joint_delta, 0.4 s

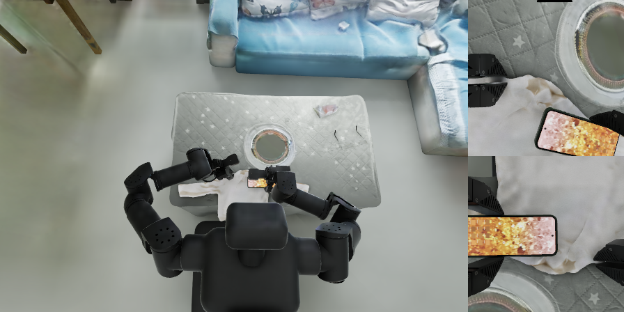R joints -22 -37 62 -117 45 67 83, 327 -126 51, 0 7 -100, 100 -1 0, 67. L joints -55 42 -85 -104 50 57 -7, 374 63 27, 12 -31 -94, -94 -35 -1, 9. Camera 45 49 1335, 31 0 -95, 1 -100 1

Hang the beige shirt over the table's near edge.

R528491516463521526491459 L545540513406539522584491
